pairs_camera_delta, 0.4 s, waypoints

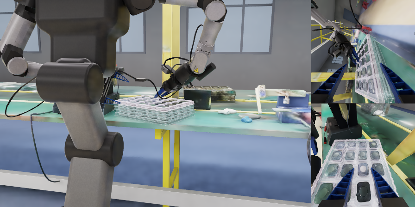R 22 -35 1443, -62 49 61, 63 -14 76, 51. L -155 -55 1362, 94 32 -11, -33 93 -15, 102. Camera 328, 0 -98 -18

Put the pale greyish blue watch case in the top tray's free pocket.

R: position x=+24 y=-37 z=-26 rotation rx=+0.4 ry=-0.5 rz=+0.5 grip=+20 | L: position x=+0 y=+0 z=+0 rotation rx=+0.1 ry=+0.0 rz=+0.0
